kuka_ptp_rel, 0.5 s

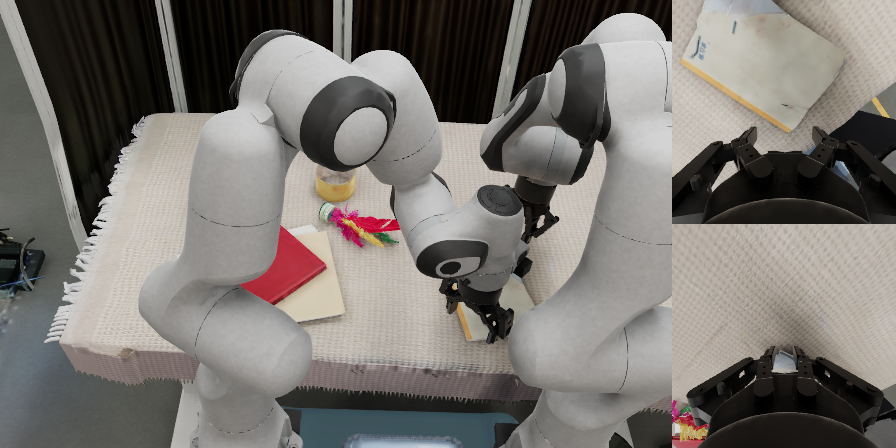R joints 4 16 -4 -138 13 147 -12, 464 -237 51, -11 10 -99, -69 -72 0, 30. L joints -30 16 -24 -146 21 161 -75, 244 -133 35, 1 -2 -100, -68 -74 0, 85. Camera -516 67 1098, 68 5 -73, 7 -100 0

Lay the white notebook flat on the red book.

R: PTP_REL {A1 -0.53, A2 1.72, A3 0.90, A4 -0.58, A5 0.64, A6 2.71, A7 -0.48}
R: GRIP(29.8)
L: PTP_REL {A1 -1.89, A2 2.69, A3 2.65, A4 1.16, A5 2.61, A6 1.50, A7 -1.74}
